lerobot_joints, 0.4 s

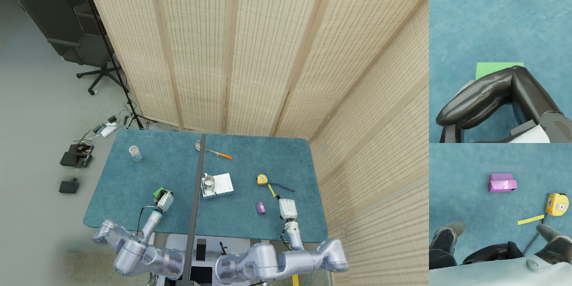R joints 8 -65 2 -99 -81 76 -16, 320 -378 132, 25 23 -94, 92 24 30, 95, tips -10 75 130, -26 159 134, -26 76 91, -40 74 78, -56 68 70. L joints -25 -100 5 -77 76 79 96, 367 282 48, 54 54 -65, 71 -70 0, 61, tips -2 84 125, 14 142 142, 25 76 98, 36 77 77, 51 74 68. Camera -89 -42 1340, 55 2 -84, 7 -100 2
{"right_j1.pos": 7.8, "right_j2.pos": -65.2, "right_j3.pos": 1.6, "right_j4.pos": -98.6, "right_j5.pos": -80.9, "right_j6.pos": 75.8, "right_j7.pos": -16.3, "right_grip.pos": 100, "right_thumb_x.pos": -9.7, "right_thumb_y.pos": 75.2, "right_thumb_z.pos": 129.7, "right_index_x.pos": -26.0, "right_index_y.pos": 159.0, "right_index_z.pos": 134.4, "right_middle_x.pos": -25.7, "right_middle_y.pos": 76.5, "right_middle_z.pos": 90.6, "right_ring_x.pos": -40.2, "right_ring_y.pos": 73.5, "right_ring_z.pos": 77.6, "right_little_x.pos": -55.8, "right_little_y.pos": 67.9, "right_little_z.pos": 70.3, "left_j1.pos": -25.1, "left_j2.pos": -99.9, "left_j3.pos": 5.2, "left_j4.pos": -77.4, "left_j5.pos": 75.9, "left_j6.pos": 79.1, "left_j7.pos": 95.7, "left_grip.pos": 63, "left_thumb_x.pos": -2.0, "left_thumb_y.pos": 84.0, "left_thumb_z.pos": 125.2, "left_index_x.pos": 14.2, "left_index_y.pos": 142.0, "left_index_z.pos": 142.3, "left_middle_x.pos": 24.9, "left_middle_y.pos": 76.1, "left_middle_z.pos": 97.6, "left_ring_x.pos": 35.6, "left_ring_y.pos": 77.1, "left_ring_z.pos": 77.0, "left_little_x.pos": 51.0, "left_little_y.pos": 74.1, "left_little_z.pos": 67.6}

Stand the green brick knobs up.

{"right_j1.pos": 7.8, "right_j2.pos": -65.2, "right_j3.pos": 1.6, "right_j4.pos": -98.6, "right_j5.pos": -80.9, "right_j6.pos": 75.8, "right_j7.pos": -16.3, "right_grip.pos": 100, "right_thumb_x.pos": -9.7, "right_thumb_y.pos": 75.2, "right_thumb_z.pos": 129.7, "right_index_x.pos": -26.0, "right_index_y.pos": 159.0, "right_index_z.pos": 134.4, "right_middle_x.pos": -25.7, "right_middle_y.pos": 76.5, "right_middle_z.pos": 90.6, "right_ring_x.pos": -40.2, "right_ring_y.pos": 73.5, "right_ring_z.pos": 77.6, "right_little_x.pos": -55.8, "right_little_y.pos": 67.9, "right_little_z.pos": 70.3, "left_j1.pos": -26.8, "left_j2.pos": -90.8, "left_j3.pos": 5.0, "left_j4.pos": -87.4, "left_j5.pos": 78.1, "left_j6.pos": 78.7, "left_j7.pos": 87.6, "left_grip.pos": 15, "left_thumb_x.pos": -2.0, "left_thumb_y.pos": 84.0, "left_thumb_z.pos": 125.2, "left_index_x.pos": 14.2, "left_index_y.pos": 142.0, "left_index_z.pos": 142.3, "left_middle_x.pos": 24.9, "left_middle_y.pos": 76.1, "left_middle_z.pos": 97.6, "left_ring_x.pos": 35.6, "left_ring_y.pos": 77.1, "left_ring_z.pos": 77.0, "left_little_x.pos": 51.0, "left_little_y.pos": 74.1, "left_little_z.pos": 67.6}
